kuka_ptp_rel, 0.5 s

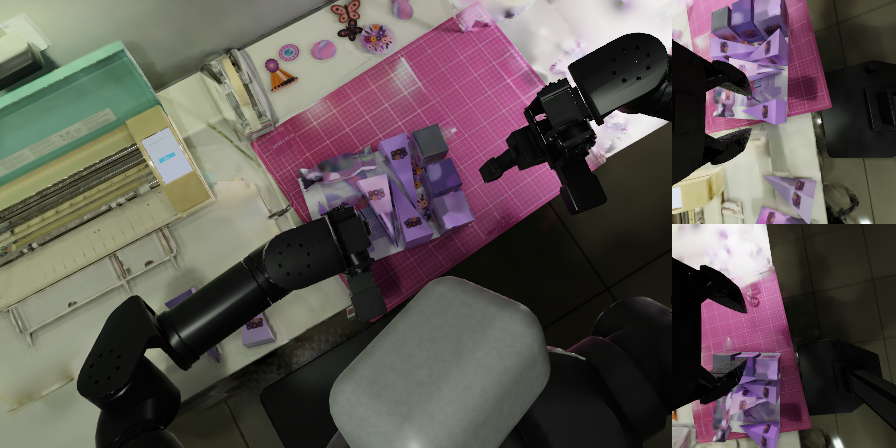R joints -128 -87 145 -116 32 -47 60, 281 -377 161, 0 -1 -100, 16 99 -1, 84. L joints -60 21 -89 -103 -47 -14 -84, 341 -48 97, 19 -2 -98, 16 99 1, 62. Camera 170 49 1140, 18 -10 -98, -50 -87 0

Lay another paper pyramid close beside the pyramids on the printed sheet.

R: GRIP(84.4)
L: PTP_REL {A1 15.31, A2 23.33, A3 17.39, A4 -8.64, A5 1.59, A6 -21.40, A7 2.55}
L: GRIP(62.5)
